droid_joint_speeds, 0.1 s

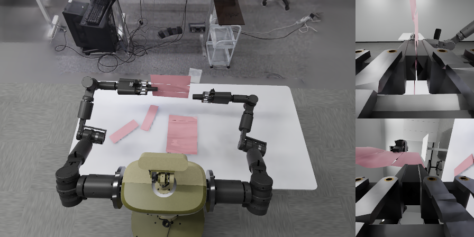R joints -45 79 103 -47 89 107 -2, 543 -138 349, 0 100 0, 10 0 -100, 0. L joints -140 -84 103 -68 -101 80 63, 545 90 417, 0 -100 -1, -100 0 1, 1. Camera -142 -41 1379, 46 0 -89, 4 -100 2

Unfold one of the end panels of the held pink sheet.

[-0.05, 0.01, 0.00, 0.00, 0.03, 0.00, -0.10, 1.00, 0.06, 0.01, 0.00, -0.08, 0.00, -0.01, -0.01, 1.00]
